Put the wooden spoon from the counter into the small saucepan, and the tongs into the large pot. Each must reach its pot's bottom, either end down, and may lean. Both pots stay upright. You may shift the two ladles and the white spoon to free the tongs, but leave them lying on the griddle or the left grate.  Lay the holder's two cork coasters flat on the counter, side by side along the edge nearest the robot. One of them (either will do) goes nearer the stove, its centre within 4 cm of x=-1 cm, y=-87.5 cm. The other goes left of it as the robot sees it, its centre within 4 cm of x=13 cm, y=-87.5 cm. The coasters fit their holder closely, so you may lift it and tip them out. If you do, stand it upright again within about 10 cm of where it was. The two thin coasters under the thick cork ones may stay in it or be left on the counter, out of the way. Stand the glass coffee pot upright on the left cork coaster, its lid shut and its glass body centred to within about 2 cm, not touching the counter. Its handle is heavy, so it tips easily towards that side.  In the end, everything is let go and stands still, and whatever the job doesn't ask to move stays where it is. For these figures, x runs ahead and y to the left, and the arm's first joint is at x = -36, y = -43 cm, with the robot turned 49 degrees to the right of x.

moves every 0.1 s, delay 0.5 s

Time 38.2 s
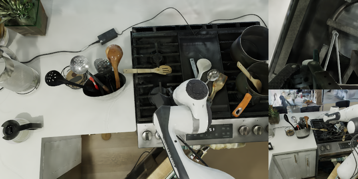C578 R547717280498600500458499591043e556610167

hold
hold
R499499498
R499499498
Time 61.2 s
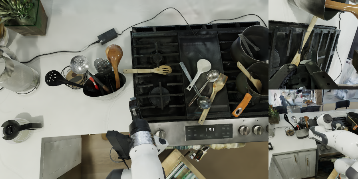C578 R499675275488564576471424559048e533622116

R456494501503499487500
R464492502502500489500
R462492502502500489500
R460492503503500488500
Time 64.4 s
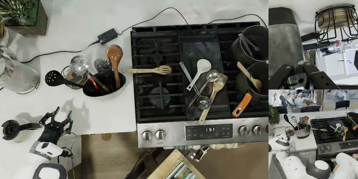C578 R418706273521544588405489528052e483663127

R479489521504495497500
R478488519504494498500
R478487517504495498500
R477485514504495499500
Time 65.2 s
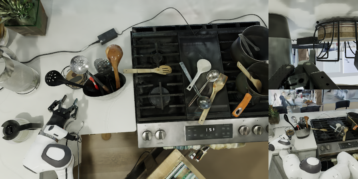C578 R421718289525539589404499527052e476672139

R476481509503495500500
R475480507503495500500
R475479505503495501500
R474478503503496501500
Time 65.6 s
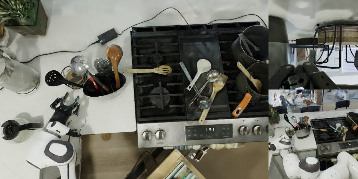C578 R421720292525539589404501527052e475674141

R474477502503496502500
R474476501503496502500
R475476501503496502500
R479478501503497502500
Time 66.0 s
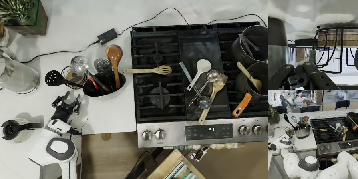C578 R422722294525538589403502526052e475675143

R486483501502498502500
R493490500
R499496500
hold
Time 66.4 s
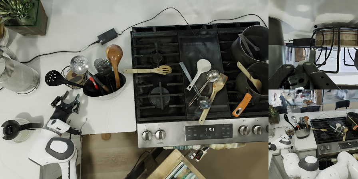C578 R419720294523537590403502524052e475675143

R502501498
R502502498
R502503498
R502503498
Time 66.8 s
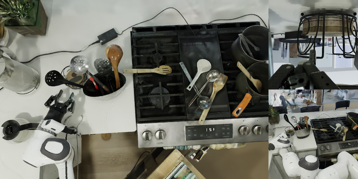C578 R415716295520536591402501522052e475674144

R502503498
R502503498
R502502498
R502502498
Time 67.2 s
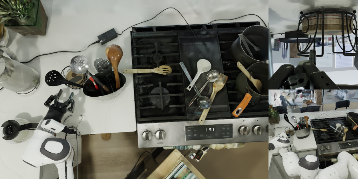C578 R415715295521536591402500522052e475674145

R502501498
R501500498
R501500498
R500499498
hold
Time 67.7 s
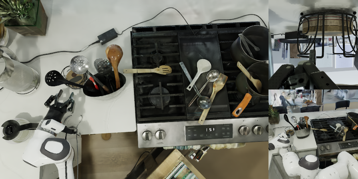C578 R415716295521536591402500522052e475674145

hold
hold
hold
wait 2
R501503508500502499500
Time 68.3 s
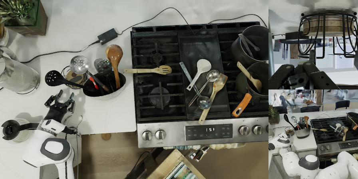C578 R415716294521536591402500522052e475673144

R502505514
R500506519501503500500
R497507522
R495506522
R494506521502501500500
R494505518
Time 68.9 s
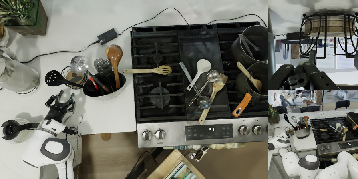C578 R416716294522537590403501524052e475673145

R493506517502502499500
R493506517
R493506516
R493505514
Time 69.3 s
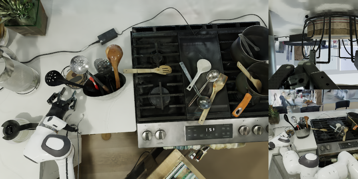C578 R418718299524538589403500526052e474674148

R494505511
R494505508
R494504507
R494504507
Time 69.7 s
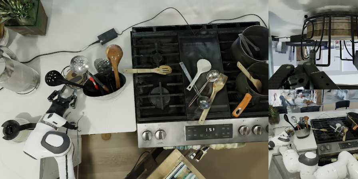C578 R418718301526538589404501528052e474675151

R494504507
R495504507
R497503506
R498501504
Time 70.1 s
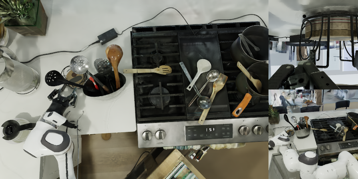C578 R417719302526538589404501528052e474675153

hold
R499498499
R500497499
R501497499
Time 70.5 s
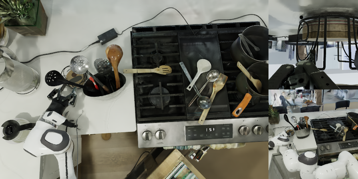C578 R416720304526536590404501527052e473677154

R502498499
R502499499
R501500498
R501500498
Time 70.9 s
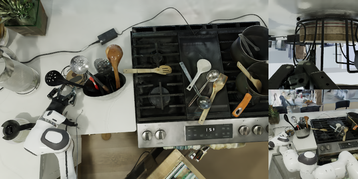C578 R416720304526536590404500527052e473678155

R501500498
R501500498
R501500498
R501500498
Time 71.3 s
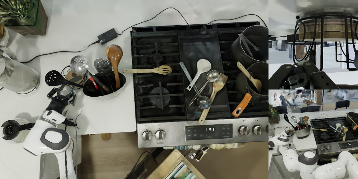C578 R416719304526536590404500528052e473678155

R502500499
R502500499
hold
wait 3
R499500500500500501460
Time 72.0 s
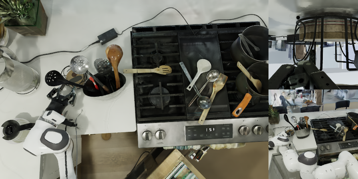C578 R416719304526536590404501527052e473678155

R499500500500500501460
R499500501500500500460
R499500501500500500460
R499500501500500500462
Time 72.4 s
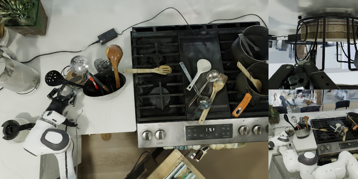C578 R416719304526536590404501528052e473678154

R499500501500500500462
R499500501500500500462
hold
hold
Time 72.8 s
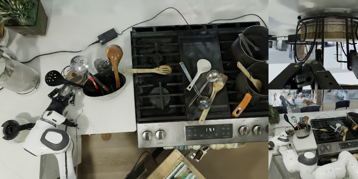C578 R416719304526536590404500528038e473678154

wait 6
R497490491
R494481482
R492477468499498495490
R492474457498497489490
R495476456497497487490
R499478453496497485490
R502479454496496483490
R504479457497496482490
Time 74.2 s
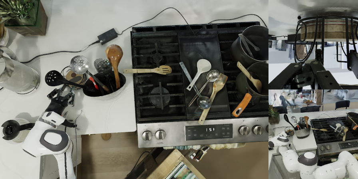C578 R414718301526535590404501527038e473678152

R504479456497496481490
R504479455497496481490
R504480457497496482490
R507480455496495480490
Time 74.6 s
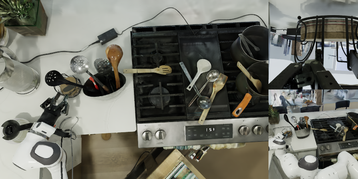C578 R410714288527535590404515523038e475675144

R510481454496495479490
R512483462497496481490
R519485463497495480490
R526486463497495477490
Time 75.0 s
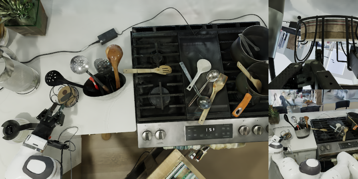C578 R408711274529533590407532518038e477673135

R525487473498496482490
R533490473499496481490
R539492474499495479490
R536493480500496482490
